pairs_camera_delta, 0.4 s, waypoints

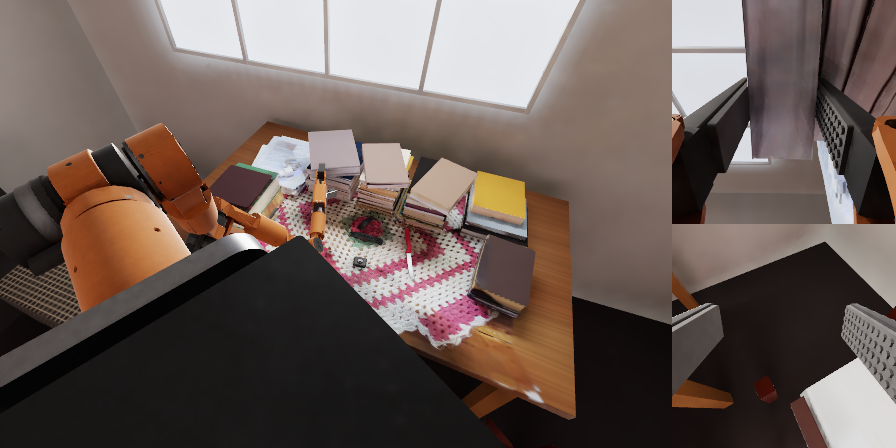R 734 465 586, 58 7 81, 64 58 -50, 73. L -48 -182 1119, 3 -75 66, 0 66 75, 39. Base. Head 50 49. Camera 868, 0 -65 -76

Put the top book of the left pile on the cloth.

R: position x=+0 y=+0 z=+0 | L: position x=-2 y=-44 z=-56 rotation rx=-0.2 ry=-0.4 rz=+0.3 grip=-39 | base forward=+0 left=+0 turn_left=+0.0 | head pan=-0.1 tilt=+0.0
